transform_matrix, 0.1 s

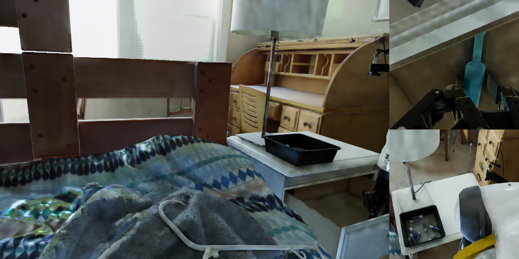R 318 -260 -90, 6 -3 -100, 73 68 2, 36. Camera 280 671 359, 63 -73 -25, -75 -66 4
matrix: -0.677 0.734 0.056 0.318 0.734 0.679 -0.028 -0.260 -0.058 0.022 -0.998 -0.090; gripper: 0.036

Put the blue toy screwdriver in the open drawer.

matrix: -0.674 0.737 0.053 0.318 0.737 0.676 -0.025 -0.260 -0.054 0.022 -0.998 -0.066
